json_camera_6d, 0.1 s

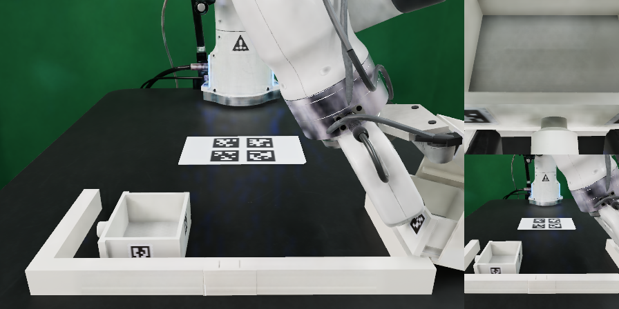R 167 47 471, 52 79 33, -1 39 -92, 39. Camera 296, -2 -92 -39
{"arm": {"position": [0.167, 0.047, 0.471], "rotation": [0.854, -0.474, -0.215, -0.015, 0.391, -0.920], "gripper": 0.039}}

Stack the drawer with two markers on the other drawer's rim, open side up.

{"arm": {"position": [0.168, 0.048, 0.471], "rotation": [0.852, -0.477, -0.216, -0.017, 0.386, -0.922], "gripper": 0.040}}
